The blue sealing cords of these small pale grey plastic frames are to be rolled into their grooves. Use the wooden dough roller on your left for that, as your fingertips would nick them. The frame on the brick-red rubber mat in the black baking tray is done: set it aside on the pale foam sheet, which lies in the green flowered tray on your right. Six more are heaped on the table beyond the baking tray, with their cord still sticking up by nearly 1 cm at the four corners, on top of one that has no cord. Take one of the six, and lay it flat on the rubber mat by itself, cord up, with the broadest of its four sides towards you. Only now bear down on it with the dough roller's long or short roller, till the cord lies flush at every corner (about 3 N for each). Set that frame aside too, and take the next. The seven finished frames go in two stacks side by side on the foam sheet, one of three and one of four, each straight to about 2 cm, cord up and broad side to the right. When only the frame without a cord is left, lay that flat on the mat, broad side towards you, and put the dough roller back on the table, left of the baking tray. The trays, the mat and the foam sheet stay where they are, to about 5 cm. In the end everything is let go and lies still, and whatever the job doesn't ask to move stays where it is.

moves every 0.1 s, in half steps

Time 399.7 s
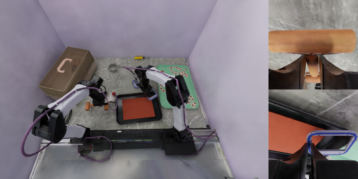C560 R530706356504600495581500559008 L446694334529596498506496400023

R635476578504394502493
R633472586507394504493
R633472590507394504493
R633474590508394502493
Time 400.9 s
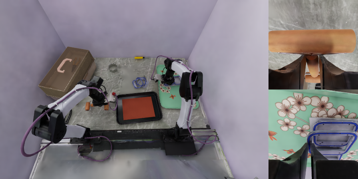C560 R577707383502600499488501599008 L446694334529596498506496400023

R498508512504488500493
R497506505501494498493
R498504504
hold
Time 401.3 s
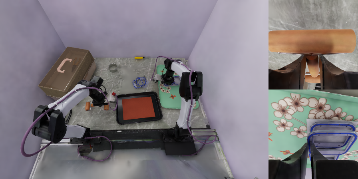C560 R577708384502600501484500599008 L446694334529596498506496400023

hold
hold
hold
hold
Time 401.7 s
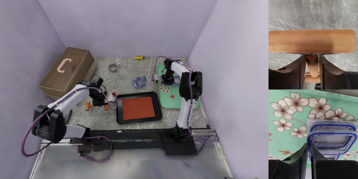C560 R577709384503600501484500599008 L446694334529596498506496400023

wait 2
R499506502
R498512504
R500516504
R499516502
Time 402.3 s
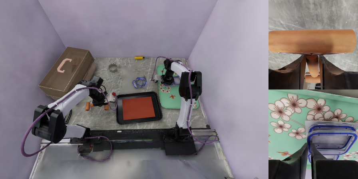C560 R577710385503600501484500599008 L446694334529596498506496400023

R500514500
R500510500
R499508497
R500508496
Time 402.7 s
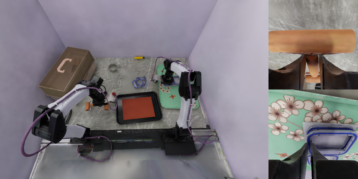C560 R577711386503600502484499599008 L446694334529596498506496400023

R500506496499500502515
R501504494499500502515
R501504494497500501513
R498502495
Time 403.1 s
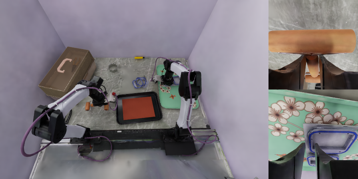C560 R577712385503600501484499599021 L446694334529596498506496400023

R497500496
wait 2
R499486497
R499472497
R499456497
R499440502
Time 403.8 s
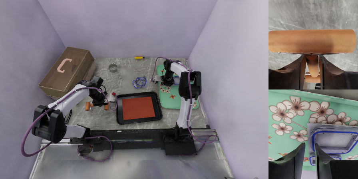C560 R577711384503600499484502599021 L446694334529596498506496400023

R483432511506512505500
R466428514508524511500
R429440515512548520500
R393452519515566528500
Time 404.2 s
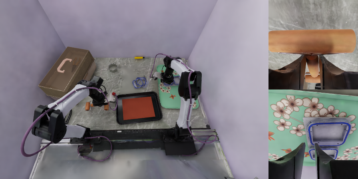C560 R573705386500600501494499600021 L446694334529596498506496400023

R366466518519580533500
R355472523520588535500
R354474532527594535505
R356474542532598535505
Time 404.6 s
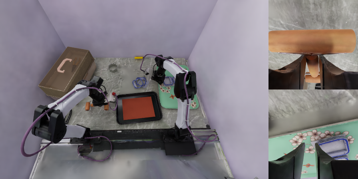C560 R554704386492599508529495596024 L446694334529596498506496400023

R355472548538598531505
R355472548541598530500
R360472546543598525500
R367474548545600521500
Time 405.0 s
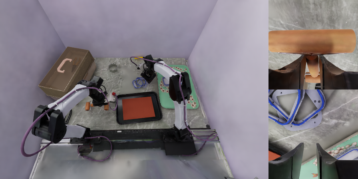C560 R532703389489596525564487576027 L446694334529596498506496400023

R392480547543592518500
R413486549540584514500
R449500550532566512500
R474502554528550510500
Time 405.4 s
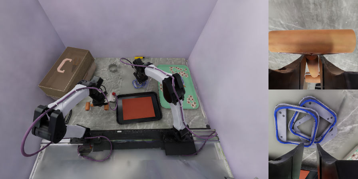C560 R519705389496593537583482553027 L446694334529596498506496400023

R489490551527534509500
R494482546523522508500
R493480539520516506500
R495482531517512507500
